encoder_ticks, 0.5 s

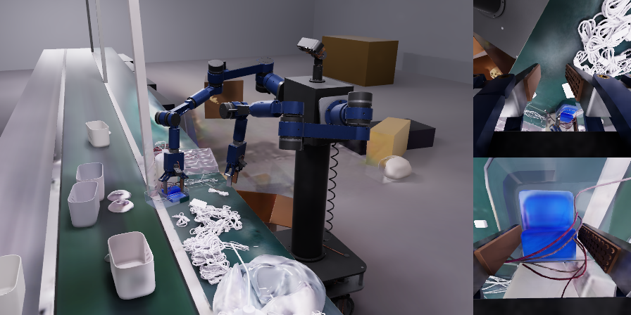R joints -4 85 -27 107 68 -74, 589 -104 32, 9 14 -99, 95 29 13, 73. L joints -9 67 -85 83 -69 -28, 368 57 113, 10 -13 -99, 77 64 0, 36. Camera 938 1677 851, -32 -88 -34, -94 34 0
2003,3015,1743,3263,2817,1201,73,1946,2816,1082,2988,1265,1728,36

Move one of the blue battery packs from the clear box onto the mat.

2028,3004,1733,3271,2840,1207,68,1946,2816,1082,2988,1265,1728,36
